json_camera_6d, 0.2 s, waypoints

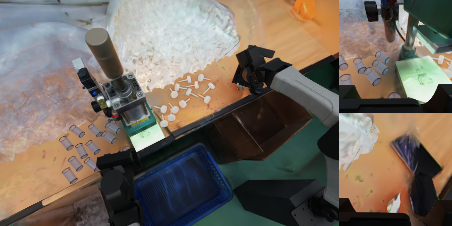R 325 -134 777, 25 -26 93, 93 32 -16, 51. L -158 146 643, -21 -67 71, 97 -22 7, 47. Camera 716, 0 -36 -93
{"right": {"position": [0.325, -0.134, 0.777], "rotation": [0.253, -0.913, -0.321, 0.934, 0.317, -0.163], "gripper": 0.051}, "left": {"position": [-0.158, 0.146, 0.643], "rotation": [-0.105, -0.705, -0.702, 0.973, -0.219, 0.075], "gripper": 0.047}}

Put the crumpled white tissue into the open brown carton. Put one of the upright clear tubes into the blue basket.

{"right": {"position": [0.323, -0.134, 0.792], "rotation": [0.244, -0.917, -0.316, 0.943, 0.300, -0.142], "gripper": 0.052}, "left": {"position": [-0.160, 0.141, 0.644], "rotation": [-0.108, -0.689, -0.716, 0.968, -0.238, 0.083], "gripper": 0.048}}
